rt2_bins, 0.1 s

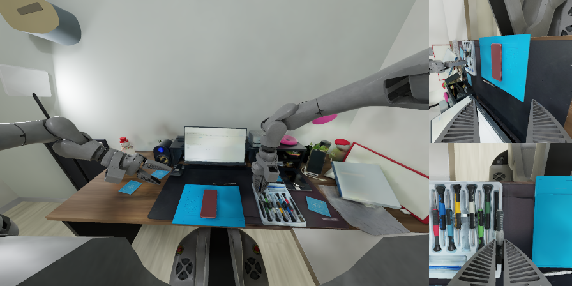R 203 -200 74, 0 0 -100, 4 100 0, 10. L 218 270 158, 21 -76 -62, 0 64 -77, 97. Base. Camera -242 23 573, 89 0 -46, 0 -100 0

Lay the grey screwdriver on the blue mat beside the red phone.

0 128 135 128 128 128 128 255 128 128 128 128 128 128 46 128 128 128
